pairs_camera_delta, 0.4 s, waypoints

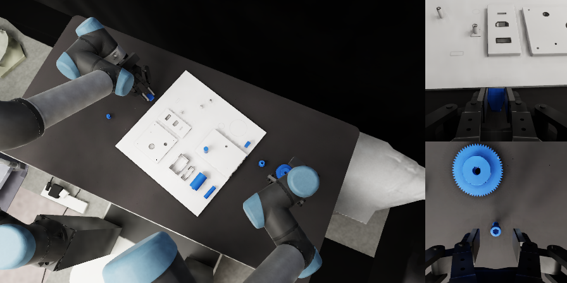R 222 166 1064, 0 25 97, 77 62 -16, 36. L -234 -172 1166, 52 63 58, -67 72 -19, 19. Camera 1130, 0 -24 -97

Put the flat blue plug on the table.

R: position x=+0 y=+0 z=+0 rotation rx=-0.1 ry=-0.8 rz=+0.2 grip=+1 | L: position x=-5 y=-1 z=-3 rotation rx=+9.9 ry=-10.6 rz=+2.4 grip=-19
